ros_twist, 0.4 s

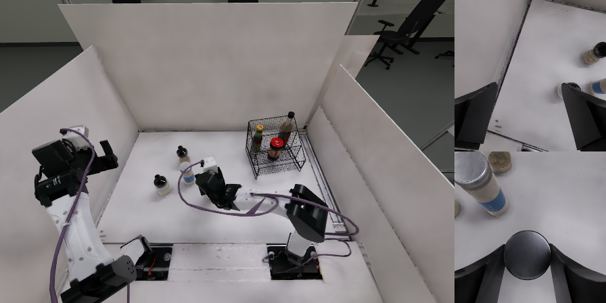R 281 47 141, 82 29 -50, 35 -94 3, 58. L 258 426 338, 86 24 -46, 27 -96 0, 92. Camera -126 -36 850, 63 0 -77, -1 -100 -1

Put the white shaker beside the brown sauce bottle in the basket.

right_twist: {linear: {x: 0.002, y: 0.003, z: 0.117}, angular: {x: 0.01, y: 0.00, z: -0.01}}
right_gripper: {position: 0.017}
left_twist: {linear: {x: 0.000, y: 0.000, z: 0.000}, angular: {x: 0.00, y: 0.00, z: 0.00}}
left_gripper: {position: 0.092}
